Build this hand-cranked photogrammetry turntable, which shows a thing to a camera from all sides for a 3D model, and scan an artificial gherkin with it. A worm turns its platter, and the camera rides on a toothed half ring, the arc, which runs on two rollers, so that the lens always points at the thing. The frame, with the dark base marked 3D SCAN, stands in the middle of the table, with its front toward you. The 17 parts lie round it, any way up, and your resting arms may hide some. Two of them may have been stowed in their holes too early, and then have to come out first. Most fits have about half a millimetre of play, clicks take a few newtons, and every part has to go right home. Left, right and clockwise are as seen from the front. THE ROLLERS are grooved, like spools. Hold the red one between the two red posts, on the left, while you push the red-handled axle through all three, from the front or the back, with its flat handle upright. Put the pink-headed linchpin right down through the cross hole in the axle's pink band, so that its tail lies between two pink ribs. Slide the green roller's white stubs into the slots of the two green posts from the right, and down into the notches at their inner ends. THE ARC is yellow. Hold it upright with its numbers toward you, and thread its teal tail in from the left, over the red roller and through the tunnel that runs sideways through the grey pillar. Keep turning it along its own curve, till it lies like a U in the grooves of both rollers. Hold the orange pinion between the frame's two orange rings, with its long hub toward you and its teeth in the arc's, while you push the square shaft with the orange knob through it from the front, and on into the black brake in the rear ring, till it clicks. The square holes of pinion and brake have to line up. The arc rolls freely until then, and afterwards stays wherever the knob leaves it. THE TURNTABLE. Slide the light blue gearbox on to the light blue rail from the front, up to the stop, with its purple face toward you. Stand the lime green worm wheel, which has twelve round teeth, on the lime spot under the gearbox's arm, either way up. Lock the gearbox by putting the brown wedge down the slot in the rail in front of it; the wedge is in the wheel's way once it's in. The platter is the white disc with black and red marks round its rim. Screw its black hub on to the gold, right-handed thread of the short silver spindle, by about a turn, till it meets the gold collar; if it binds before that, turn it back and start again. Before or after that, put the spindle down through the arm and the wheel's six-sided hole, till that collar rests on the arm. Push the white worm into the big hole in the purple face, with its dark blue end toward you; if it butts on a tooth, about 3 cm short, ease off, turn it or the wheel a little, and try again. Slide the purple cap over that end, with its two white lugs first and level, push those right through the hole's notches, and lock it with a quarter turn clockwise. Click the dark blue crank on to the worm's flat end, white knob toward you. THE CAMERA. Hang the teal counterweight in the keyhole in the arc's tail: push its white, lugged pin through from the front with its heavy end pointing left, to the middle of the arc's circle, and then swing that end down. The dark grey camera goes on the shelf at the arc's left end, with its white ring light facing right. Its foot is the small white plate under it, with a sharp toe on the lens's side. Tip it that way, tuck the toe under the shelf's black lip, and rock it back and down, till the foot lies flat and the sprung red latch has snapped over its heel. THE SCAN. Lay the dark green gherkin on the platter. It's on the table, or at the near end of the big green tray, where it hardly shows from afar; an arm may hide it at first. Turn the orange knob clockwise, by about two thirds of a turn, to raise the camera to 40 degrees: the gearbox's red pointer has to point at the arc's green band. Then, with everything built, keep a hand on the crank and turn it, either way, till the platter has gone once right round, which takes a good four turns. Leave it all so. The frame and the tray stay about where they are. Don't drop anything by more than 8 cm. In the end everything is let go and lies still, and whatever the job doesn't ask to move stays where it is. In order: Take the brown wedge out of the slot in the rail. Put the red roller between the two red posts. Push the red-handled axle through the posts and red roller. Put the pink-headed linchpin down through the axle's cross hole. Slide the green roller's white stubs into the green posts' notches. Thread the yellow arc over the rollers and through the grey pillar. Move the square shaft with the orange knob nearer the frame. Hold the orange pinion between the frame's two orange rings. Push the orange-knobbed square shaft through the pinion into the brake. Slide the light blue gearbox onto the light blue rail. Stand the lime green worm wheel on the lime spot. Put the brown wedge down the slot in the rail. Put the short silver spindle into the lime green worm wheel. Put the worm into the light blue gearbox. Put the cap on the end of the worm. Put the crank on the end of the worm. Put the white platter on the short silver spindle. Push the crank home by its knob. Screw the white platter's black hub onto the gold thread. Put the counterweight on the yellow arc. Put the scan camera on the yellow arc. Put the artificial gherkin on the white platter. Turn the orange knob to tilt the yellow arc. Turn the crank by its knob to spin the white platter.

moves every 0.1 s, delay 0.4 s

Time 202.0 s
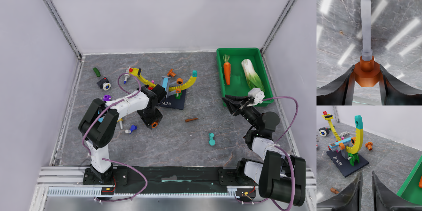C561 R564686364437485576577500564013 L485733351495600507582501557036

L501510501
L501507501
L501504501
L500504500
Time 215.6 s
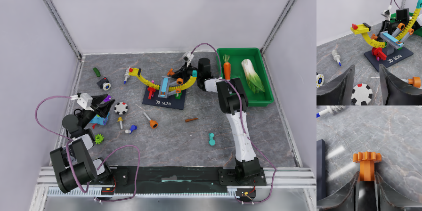C561 R512732431411516543545525586022 L440686366564485575576500435040

R514429502493508510490
R510433499491508510490 L503497507497501497532
R506435496490508509490 L506493513493502493532
R503435494489509509490 L510490519490503490523
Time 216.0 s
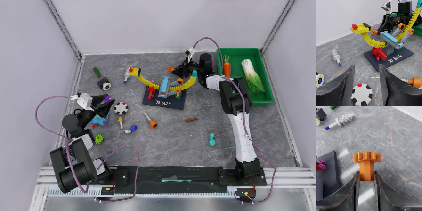C561 R512717431411512544546531583022 L440686366564485575576500435040

R503449495492507507490 L508489517492502492500
R501449493491507507490 L510491518490502491500
R498450491490508506490 L510493519488502490500
R495445488488508507490 L513489522487503489500
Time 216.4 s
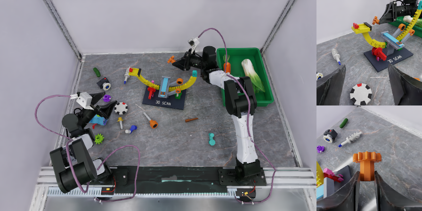C561 R513702431413508549548542577022 L440685368564486576576494435071

R490436483489509507490 L515488523486503489500
R488431480490509507490 L515492523484502488500
R488431479490510507490 L517494523483502488500
R488436476489511506490 L518494522482502488500
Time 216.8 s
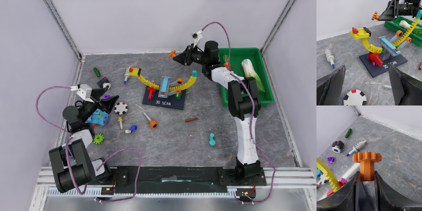C561 R513693430417510554551552569022 L443682373564487576574483434071

R489440474489511505490 L519493521482502489500
R489441472489512505490 L520492519482502489500
R490443468489512504490 L522492518482502490500
R492444465490513504490 L524494517482502490500
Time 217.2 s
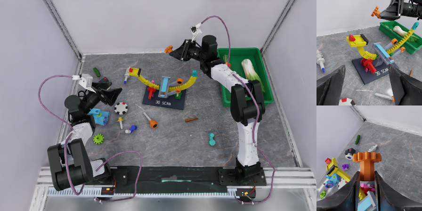C561 R508680425420512559552561559022 L448679379564491576570467437071

R494447463490513504490 L525494516482502491500
R497453459490513503490 L526493514482502491500
R499461456489514502490 L526492513482502492500
R501469455489514501490 L527491511482502492500
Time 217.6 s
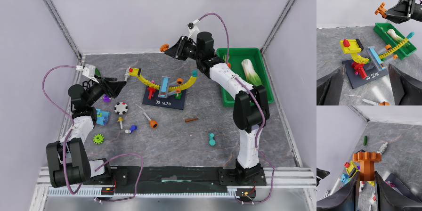C561 R502670416425519563556569546022 L453676384565496576566452442071

R505480453489514501490 L528492509482502493500
R508491452488514500490 L530493507481502494500
R511498453488514500490 L530493506481502494500
R513502454489514501490 L531493503481501495500
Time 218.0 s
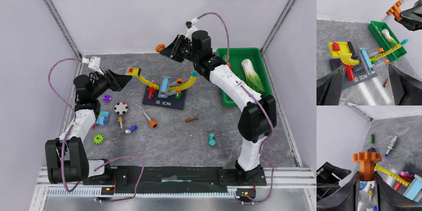C561 R498658403431524568558574534022 L460673387565504576561439450071

R515505455491513502490 L531493501481501495500
R517507456492513502490 L532494499481501496500
R518510460493513504490 L532493497481501497500
R518513462494513506490 L532493495481500498500
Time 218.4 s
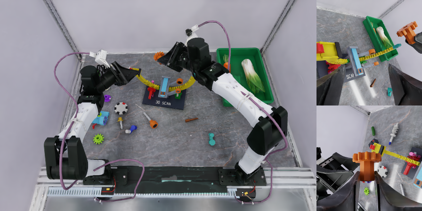C561 R497658388437532571562576520022 L468671389566513574557428461071

R519517464495513507490 L532493492481500498500
R515507479498510506490 L535492486479499499500
R510493492502508506490 L539492482476499500500
R506484503504506506490 L539492476475499501500
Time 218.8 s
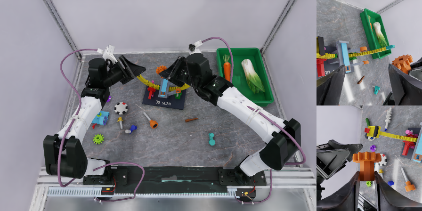C561 R500664374444539572563577507022 L476668388566524571556421475071

R505485504504505505490 L534493475476498502500
R504486502504504504490 L525498476479497503500
R504487501504503504490 L519501478482497504500
R503488500503502504490 L515502481485498504500
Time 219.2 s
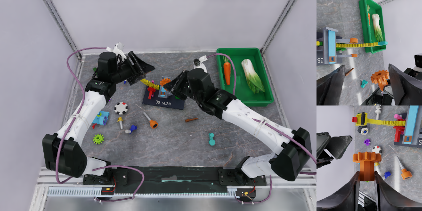C561 R503669368447542574562578499022 L487664383566537566556418490071

R502491499502501503490 L513500483488499503500
R501496500 L512498486491500502500
L512497489493500501500
R500503500 L512495490495501501500
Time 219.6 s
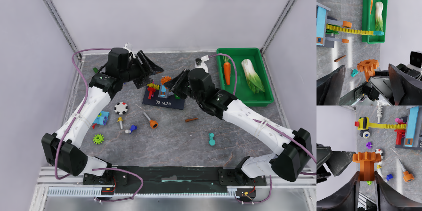C561 R504667368448539576560580500022 L493663376562550560559420506071

R500504500 L513495491495501500500
R500503500 L513494491496501500500
R500503500 L513493492496501500500
R500502500 L512494495
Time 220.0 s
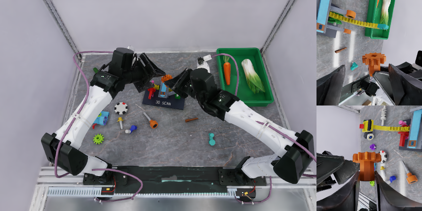C561 R504665368448537577558581500022 L495664372559557557561422514071

L510494498
R499502500 L509495499
L509495499501503498500
L510493500501503498500
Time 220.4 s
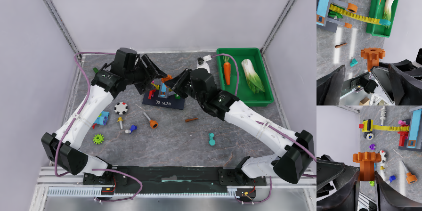C561 R504665368448537577558581500022 L496663370558561555562424518071

L510493500501503498500
L509493501502502498500
L506495500
L503497499
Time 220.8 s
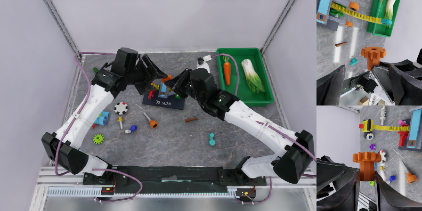C561 R504665368448537577558581500022 L496664370557562554563425519071

L502497501
L502497501
L502497501
L501497500
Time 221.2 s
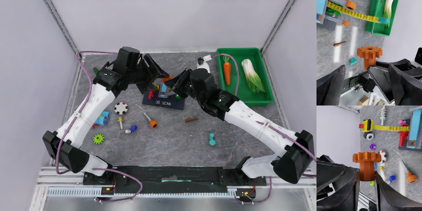C561 R504665368448537577558581500022 L497663370558561554563424518071

L501498500
hold
hold
hold
hold
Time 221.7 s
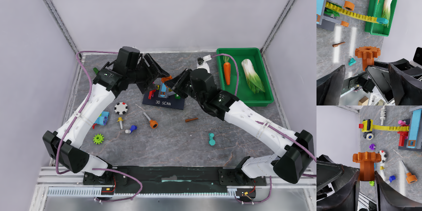C561 R504665368448537577559581500022 L498662370559560554562424517071

L501502500499501500500
L502505501498500500500
L505507504
L507510506
L509512508
L508513509
L507512509
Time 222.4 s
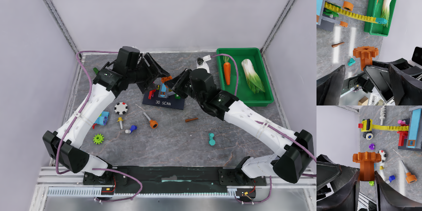C561 R504666368448538577559581500022 L498662370559560554562423517071

L506512508
L506512508
L506513507
L504513507
